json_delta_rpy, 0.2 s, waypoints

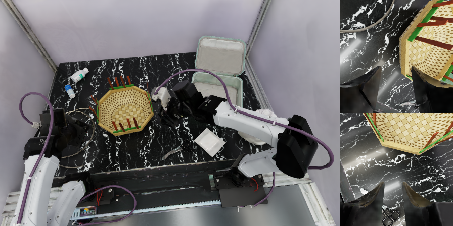R 225 -16 165, 30 74 -61, 93 -38 0, 30. L 205 293 150, 64 7 -76, 67 -53 52, 50. Camera -179 -18 848, 53 -3 -85, -9 -100 -1

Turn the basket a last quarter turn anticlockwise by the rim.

{"done": true}
